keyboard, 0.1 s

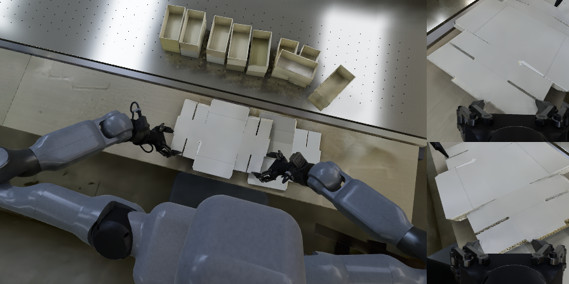R 175 1168 183, -54 81 25, 61 16 77, 89. L -139 1163 265, 60 80 4, 30 -18 -94, 89. Camera 1208, 0 97 22, 100 0 0

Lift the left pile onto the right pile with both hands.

R> d20 f1 s4 L> d21 s4
